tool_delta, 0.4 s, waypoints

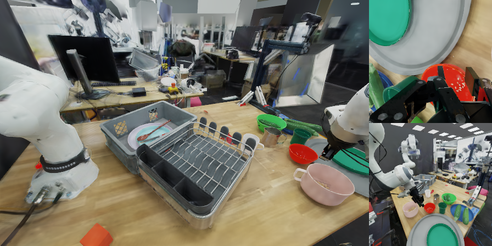R 564 411 417, 33 89 31, -71 45 -54, 33. Camera 520, 1 55 83, 100 -2 0

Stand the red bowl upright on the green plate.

R447526484492504501501
